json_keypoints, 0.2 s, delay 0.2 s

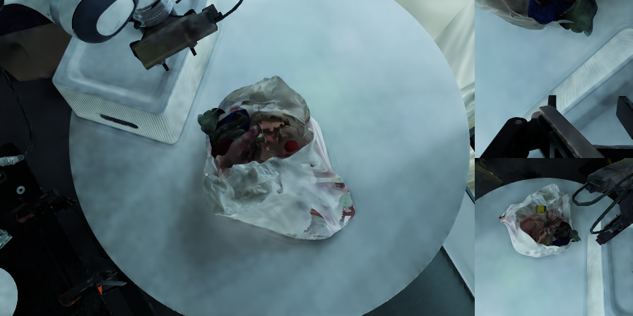R 620 180 218, 12 -11 -99, -99 6 -13, 62. Camera 486 -264 1014, 15 24 -96, 85 -53 0
{"arm": {"points": [605.0, 194.1, 335.8, 660.3, 178.0, 222.9, 579.6, 182.9, 212.1]}}

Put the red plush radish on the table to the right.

{"arm": {"points": [595.7, 93.6, 289.0, 652.6, 85.8, 175.4, 568.2, 84.5, 165.0]}}
